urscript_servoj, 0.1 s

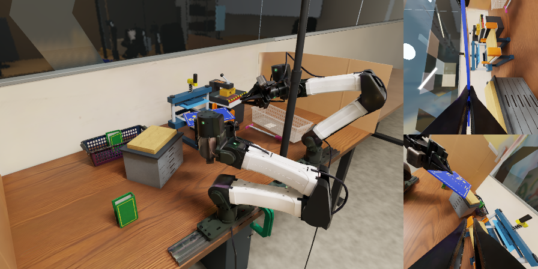R joints 16 50 35 2 -53 -46, 233 -47 290, 36 92 -16, 80 -22 56, 11. L joints 24 6 20 -14 61 91, 198 182 271, 82 -57 -3, -4 0 -100, 3. Camera -414 679 646, 69 -55 -47, -62 -78 -1
servoj([0.2832, 0.8754, 0.6067, 0.0369, -0.9196, -0.8013]) # right
rq_move(223) # right
servoj([0.4179, 0.1093, 0.3517, -0.2466, 1.0583, 1.5910]) # left
rq_move(246) # left

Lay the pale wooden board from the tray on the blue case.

servoj([0.3713, 0.8832, 0.5041, 0.0916, -0.6479, -0.9028]) # right
rq_move(203) # right
servoj([0.4803, 0.0221, 0.3635, -0.2789, 1.0293, 1.5583]) # left
rq_move(255) # left
